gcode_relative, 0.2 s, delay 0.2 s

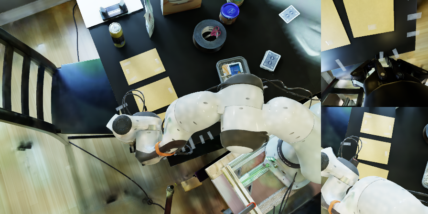R 397 496 12, 0 -1 -100, -92 39 0, 30. Camera 152 485 1383, 22 -12 -97, -54 -84 -1

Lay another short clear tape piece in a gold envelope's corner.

G91 G1 X0.0 Y0.3 Z0.2 A-0.2 B0.0 C0.0 S9.6
